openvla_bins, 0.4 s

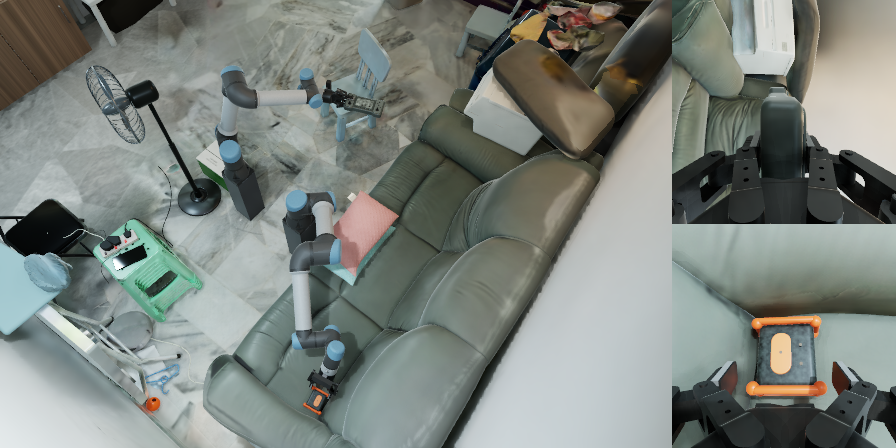R -74 779 2116, -27 83 49, -89 -41 21, 85. L 83 -683 2523, 97 21 -11, 0 -45 -89, 31. Camera 2771, 0 -45 -89

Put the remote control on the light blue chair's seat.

128 128 128 128 128 128 255 108 80 214 128 117 106 0
